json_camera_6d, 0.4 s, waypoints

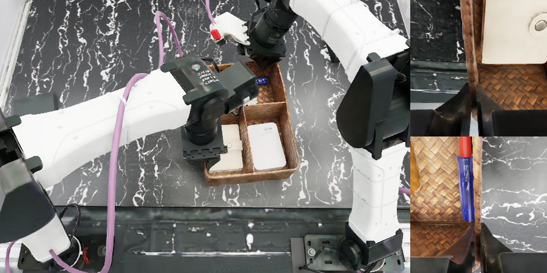R 126 -167 705, -32 40 86, -10 -92 39, 4. L -1 52 616, 2 35 94, 99 -11 2, 5. Camera 700, -1 -36 -93
{"right": {"position": [0.126, -0.167, 0.705], "rotation": [-0.941, -0.035, -0.337, -0.104, -0.917, 0.385], "gripper": 0.004}, "left": {"position": [-0.001, 0.052, 0.616], "rotation": [-0.108, -0.931, 0.349, 0.994, -0.109, 0.018], "gripper": 0.005}}

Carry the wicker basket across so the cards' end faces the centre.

{"right": {"position": [0.101, -0.138, 0.691], "rotation": [-0.861, -0.483, -0.158, 0.412, -0.846, 0.339], "gripper": 0.000}, "left": {"position": [-0.129, -0.002, 0.645], "rotation": [0.409, -0.860, 0.305, 0.912, 0.379, -0.155], "gripper": 0.000}}
